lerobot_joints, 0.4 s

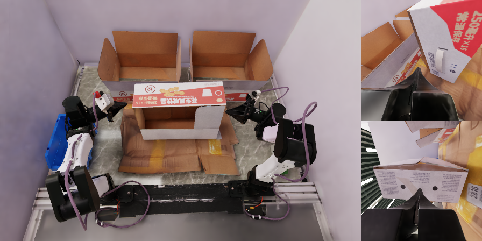R joints -16 92 24 71 -79 96, 287 -212 195, 46 89 1, -1 2 -100, 0. L joints 14 65 34 19 72 25, 309 227 231, 54 -84 -5, -82 -51 -24, 0. Camera -191 45 943, 50 -6 -86, -5 -100 4
{"right_j1.pos": -16.2, "right_j2.pos": 92.1, "right_j3.pos": 24.5, "right_j4.pos": 70.8, "right_j5.pos": -78.8, "right_j6.pos": 96.4, "right_grip.pos": 0, "left_j1.pos": 14.2, "left_j2.pos": 64.5, "left_j3.pos": 34.0, "left_j4.pos": 18.7, "left_j5.pos": 72.1, "left_j6.pos": 24.7, "left_grip.pos": 0}

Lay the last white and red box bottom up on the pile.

{"right_j1.pos": -16.2, "right_j2.pos": 92.1, "right_j3.pos": 24.5, "right_j4.pos": 70.7, "right_j5.pos": -78.8, "right_j6.pos": 96.4, "right_grip.pos": 0, "left_j1.pos": 12.8, "left_j2.pos": 75.4, "left_j3.pos": 28.8, "left_j4.pos": 42.1, "left_j5.pos": 75.3, "left_j6.pos": 9.7, "left_grip.pos": 0}
